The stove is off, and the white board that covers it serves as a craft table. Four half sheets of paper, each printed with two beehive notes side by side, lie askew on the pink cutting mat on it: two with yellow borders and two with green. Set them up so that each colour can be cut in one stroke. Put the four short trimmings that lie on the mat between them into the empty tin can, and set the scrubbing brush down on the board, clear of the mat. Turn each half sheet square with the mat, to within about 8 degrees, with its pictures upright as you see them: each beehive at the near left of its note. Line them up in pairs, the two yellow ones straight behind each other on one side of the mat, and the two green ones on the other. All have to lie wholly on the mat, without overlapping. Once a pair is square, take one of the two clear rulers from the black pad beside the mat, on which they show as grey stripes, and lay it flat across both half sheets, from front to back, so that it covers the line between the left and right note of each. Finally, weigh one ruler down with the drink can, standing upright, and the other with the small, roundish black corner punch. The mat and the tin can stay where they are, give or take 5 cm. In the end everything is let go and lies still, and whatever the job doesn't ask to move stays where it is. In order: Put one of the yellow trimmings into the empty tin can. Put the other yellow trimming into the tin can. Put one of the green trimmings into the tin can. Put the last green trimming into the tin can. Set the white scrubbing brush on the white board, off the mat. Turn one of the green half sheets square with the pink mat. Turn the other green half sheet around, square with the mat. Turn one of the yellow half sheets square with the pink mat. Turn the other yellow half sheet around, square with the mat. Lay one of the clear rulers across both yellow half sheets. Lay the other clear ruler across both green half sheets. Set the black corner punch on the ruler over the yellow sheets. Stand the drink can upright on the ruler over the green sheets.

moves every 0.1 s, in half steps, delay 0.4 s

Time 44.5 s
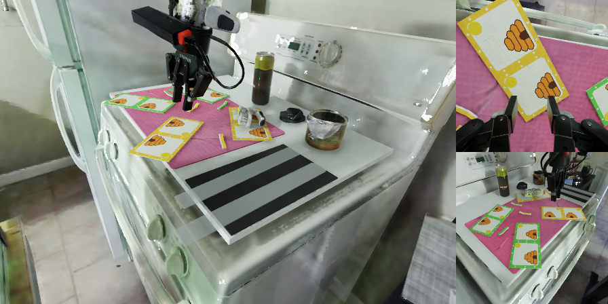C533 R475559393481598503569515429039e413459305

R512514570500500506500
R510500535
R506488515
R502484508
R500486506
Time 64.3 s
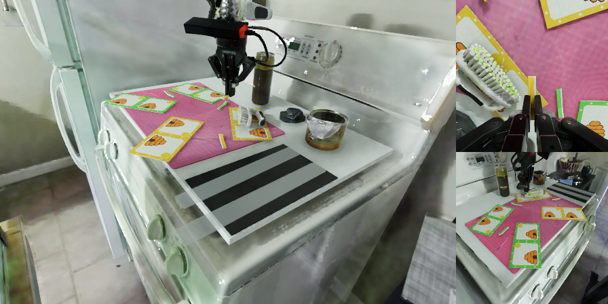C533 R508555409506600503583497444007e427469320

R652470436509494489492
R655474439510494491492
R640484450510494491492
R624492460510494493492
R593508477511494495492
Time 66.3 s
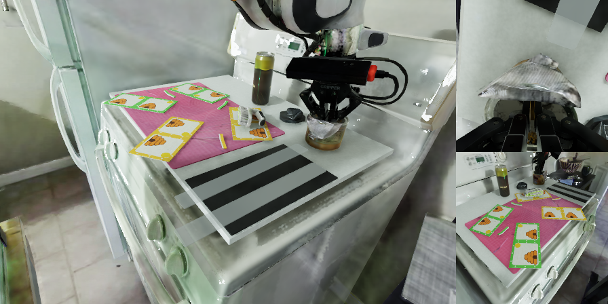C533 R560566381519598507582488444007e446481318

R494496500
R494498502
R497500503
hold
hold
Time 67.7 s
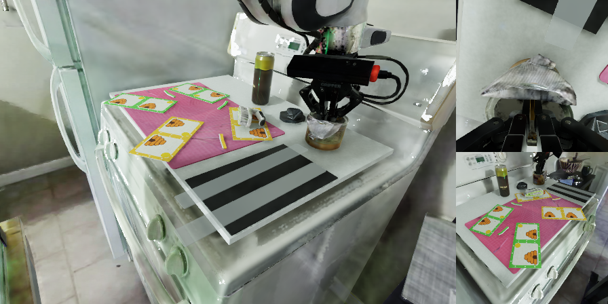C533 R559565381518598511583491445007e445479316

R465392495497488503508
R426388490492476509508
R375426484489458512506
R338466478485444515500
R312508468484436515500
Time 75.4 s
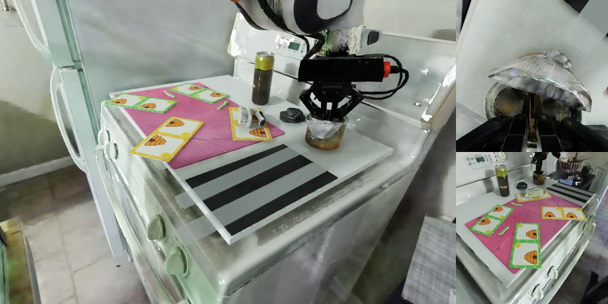C533 R561567383519598509593485465007e447481318

R494498500
R496502501
hold
hold
hold
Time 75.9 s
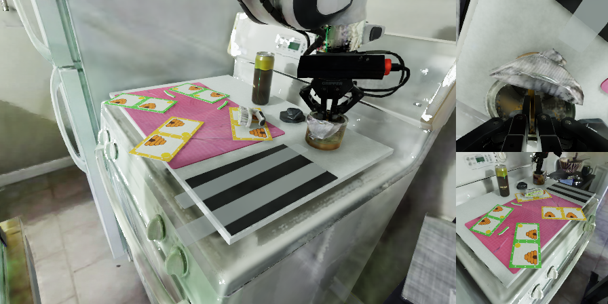C533 R560564383518598511592487464007e446480317

hold
hold
hold
hold
R502500501498500501514
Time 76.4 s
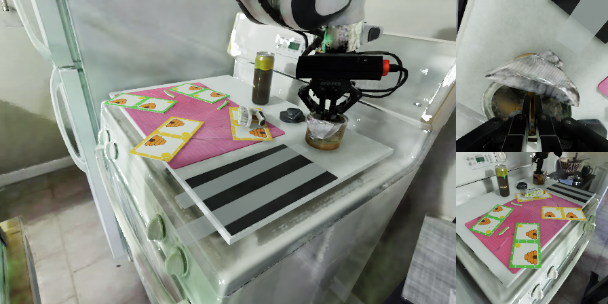C533 R559565383518598511592487464007e446480317

R502500501500500500508
R502456501500500500508
R502414501
R474394520497502503508
R444390537496504507508
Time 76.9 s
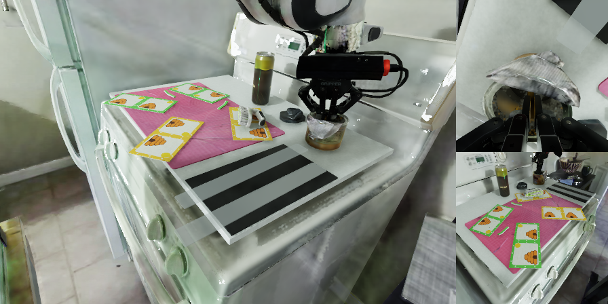C533 R559565383518598511593487465016e446479317

R405424567493508510506
R378458589489512513500
R363486602487514514500
R359498603485516513500
R363500597484516511500
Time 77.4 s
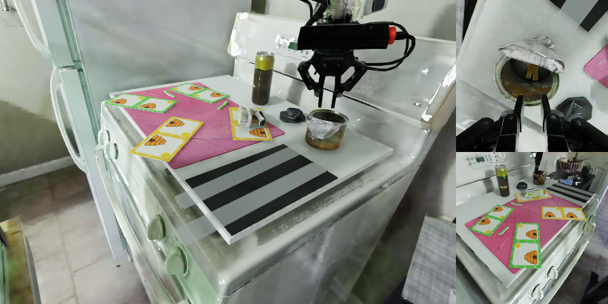C533 R555549388517598512593488465023e443477317

R366498592484518511500
R368496590486518510500
R372494591486518510500
R384530583486518508500
R397566577485516506500
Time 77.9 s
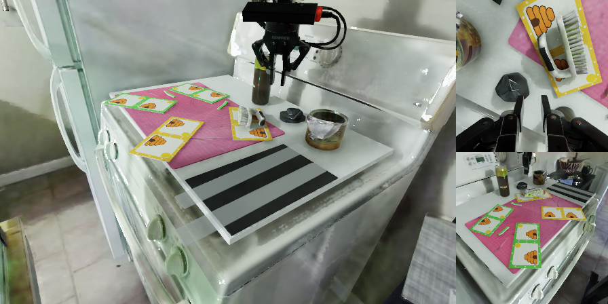C533 R527548410507599508592496461023e436475323

R426608561487514504500
R448638544488512503500
R480606524491510498500
R498566509493510496500
R508524500495508495500
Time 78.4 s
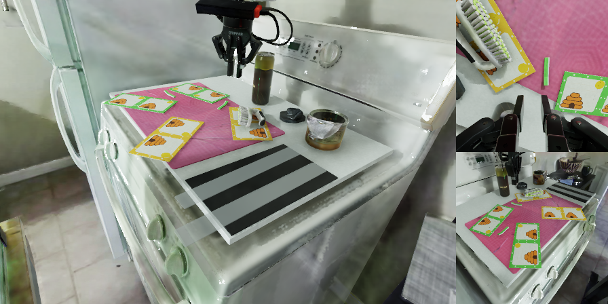C533 R502553427500600504589502455023e431477329

R510500497496506493500
R509494495496506493500
R509496495496506493500
R505496496496504495500
hold
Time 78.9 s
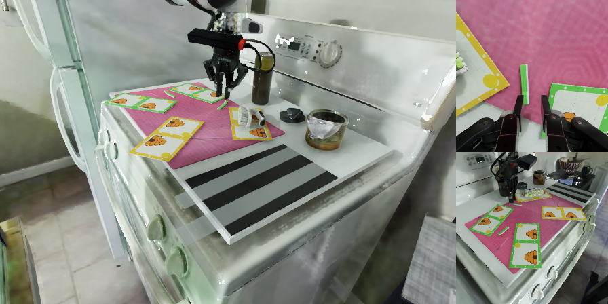C533 R498568431497600502588503453023e432481334

hold
hold
hold
R503514497
R501528498
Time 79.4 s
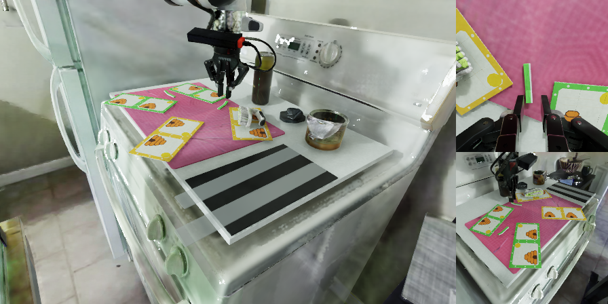C533 R499567431500600501587500451023e432481334

R501540498
R500548500
R501546502
R501540502
R501528502
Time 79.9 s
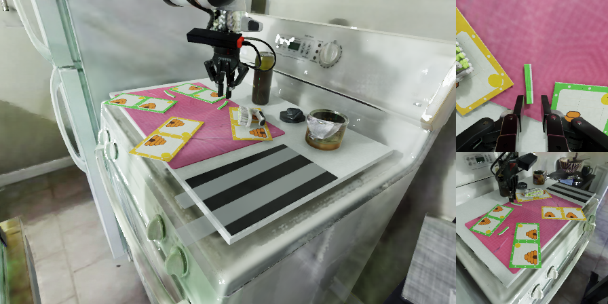C533 R500568430500600500587500451023e432481334

R501520502
R501514502
R501514502
R500514500500500500476
R500514500500500500476
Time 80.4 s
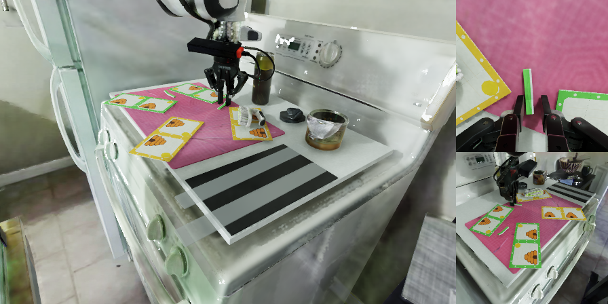C533 R500573430500600500587500451023e432482334

R498514501500500500479
R498514499498500501488
R498514499498500501492
R498514499498500501492
R498514499498500501492
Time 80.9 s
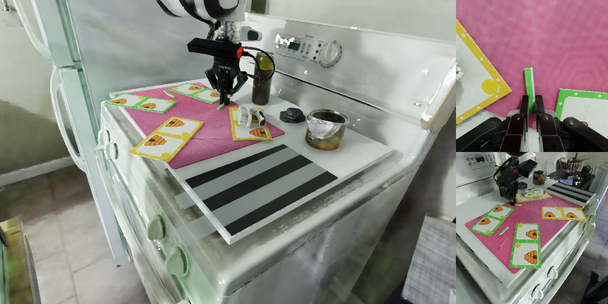C533 R500573430501600500587499451008e432482334

R498514499
R498514499
R498514499
R501470496
R505424495
R525378478500500500492
R543336461501500498492
R576342431503500495492
R601366409503498495492
R621416391502496493492
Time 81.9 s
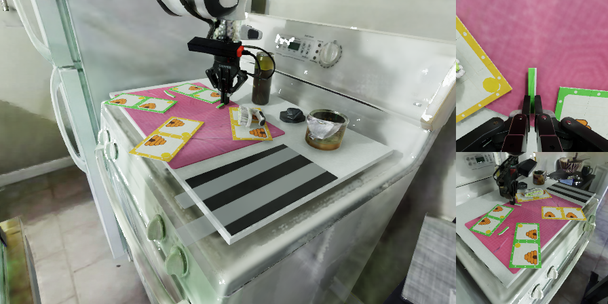C533 R501569431501600500587499451008e432481333

R631454384504496493492
R633476383504496493492
R634484387506496492492
R631484390508494491492
R630484394510494491492
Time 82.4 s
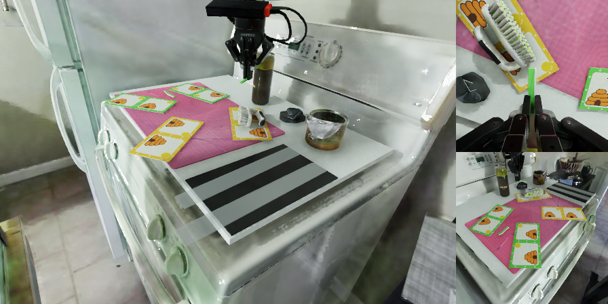C533 R520549416508600503586495448008e434477327

R623486405510494491492
R616488413510494493492
R590496437511494495492
R571500459510496497492
R544522485510496499492
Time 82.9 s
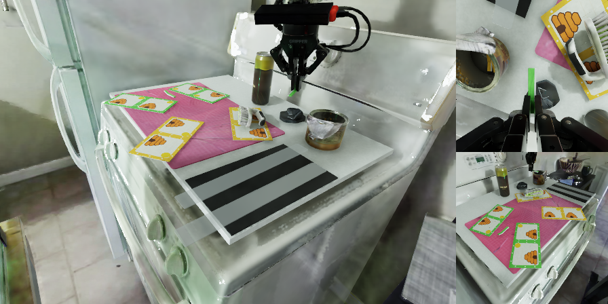C533 R547548393516599505585489448008e440477321

R524540504509494502492
R512556511507494502492
R505564511507494502492
R498556507507496502492
R492542502507496504492
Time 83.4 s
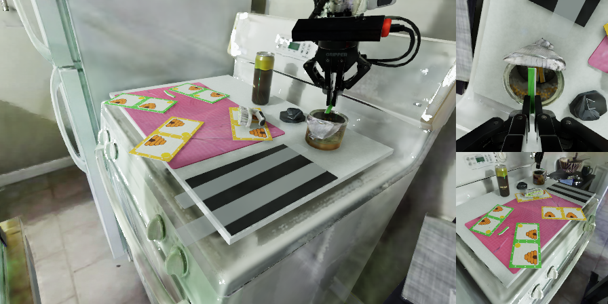C533 R560553382520598507584487448008e445479318

R490518503507496504492
R491498505507496504492
R493486506507496502492
R495482505507496502492
R495482505507496502492
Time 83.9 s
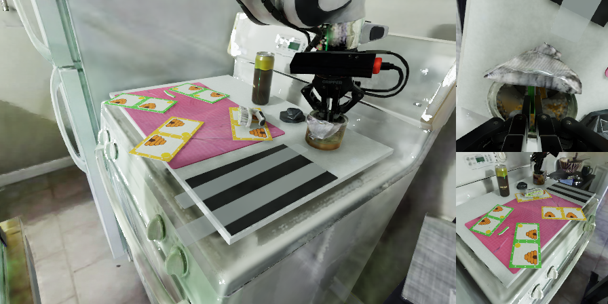C533 R561566383520598507584487448008e447482319

R493482506507496502492
R495482504505496503492
R496484499
R495490497
R495498497
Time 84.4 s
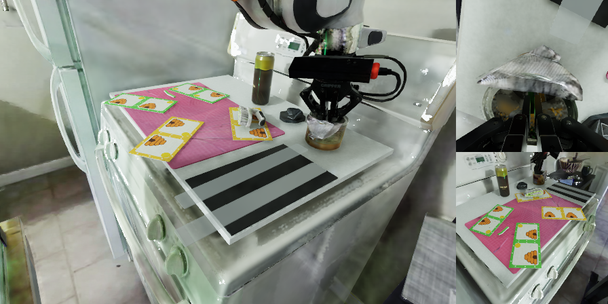C533 R561566383519598508585487449008e447482319

R493502498
R493504498
R494504500
R496502499
hold
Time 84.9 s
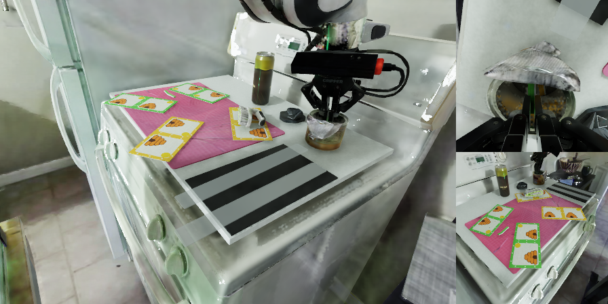C533 R561564383519598510585488449008e446481318

hold
hold
hold
R502498499500500500514
R502498499500500500508
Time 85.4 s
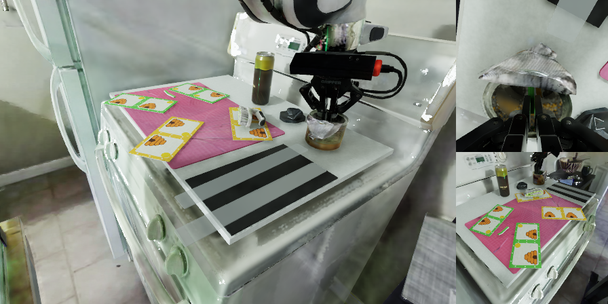C533 R560564383518598510586489450008e446481318

R502454499500500500507
R502410499
R467396522500488500512
R435398543499476502512
R391440571497460505510
R365480587493450506500
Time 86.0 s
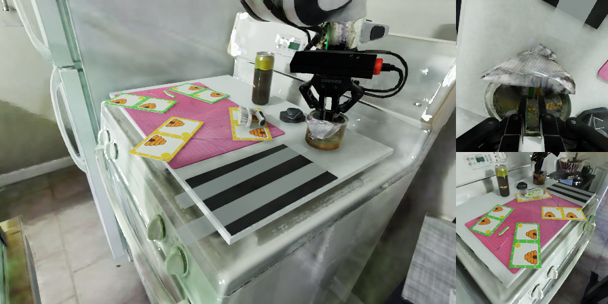C533 R560561383518598510586490450015e445479317

R348514593491444505500
R343532591490442503500
R343538582488440501500
R347536577489440499500
R351534576489440497500
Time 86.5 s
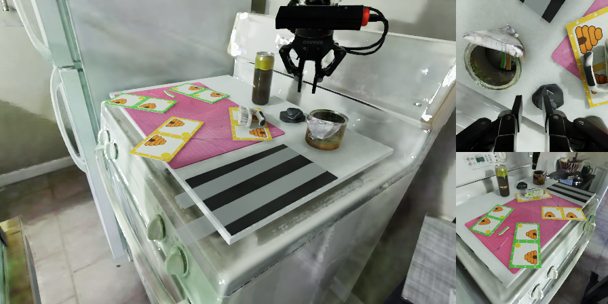C533 R541547396511599513595493471027e438474316

R355532577491442496500
R358532578490442495500
R359534580490442495500
R361536581490442495500
R362538583490440495500
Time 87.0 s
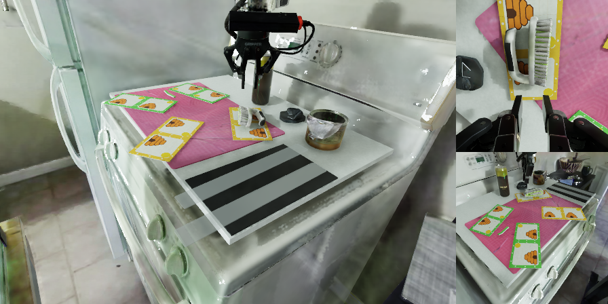C533 R509554414501599511600498509027e430470319

R365538587490440493500
R366542590490442493500
R377550587490446493500
R389558586490450495500
R437546564493466496500
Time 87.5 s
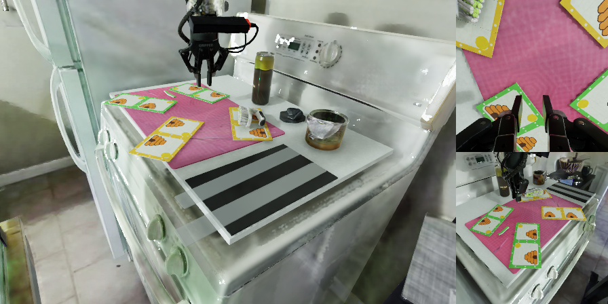C533 R479559430498600506589499546027e424470324

R482530545496480495500
R514516527499492496500
R524506520499496496500
R524504518
R521506517
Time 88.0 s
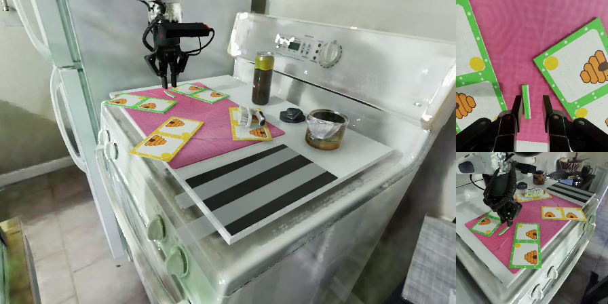C533 R456566441498600500573501569027e421472330

R517508516
R512508511
R506506507
hold
hold
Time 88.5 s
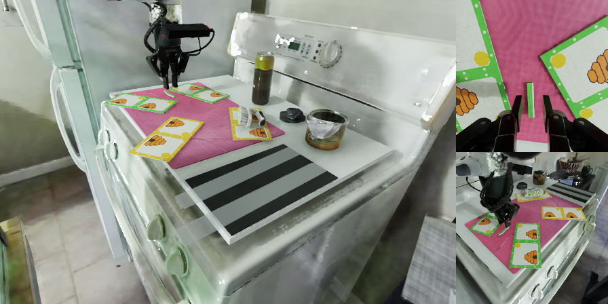C533 R458566443499600500571500570027e422474332

R496496499
R495496497
R497498497
R499498496
R500498494
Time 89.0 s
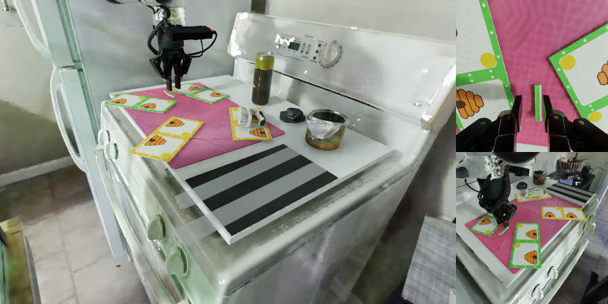C533 R459568444500600500571500570027e423476333

R500498494
R499498496
R497498497
R497498497
R497498497
R497498497
R497500497
R497500497
R497502497
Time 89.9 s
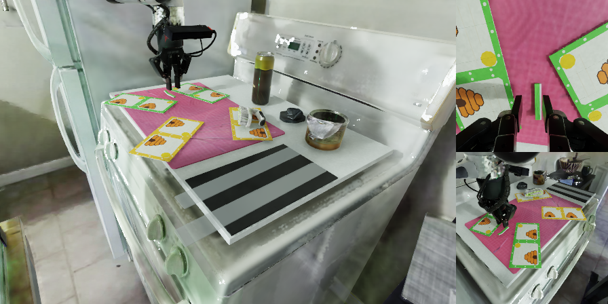C533 R459567444500600500571500570027e423476333

R497502497
hold
hold
hold
R479502512
